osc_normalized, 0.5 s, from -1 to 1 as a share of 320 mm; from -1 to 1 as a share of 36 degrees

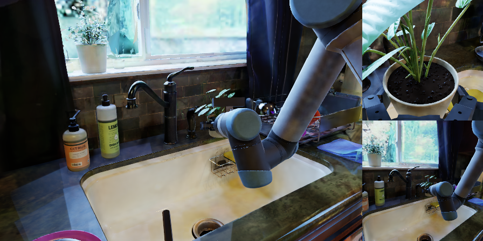R 611 103 100, 83 -43 -35, -46 -89 0, 70. Camera -30 651 396, 81 -50 -32, -53 -85 0

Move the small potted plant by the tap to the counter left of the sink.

[-0.177, 0.387, 0.010, -0.006, 0.003, 0.736, 0.28]
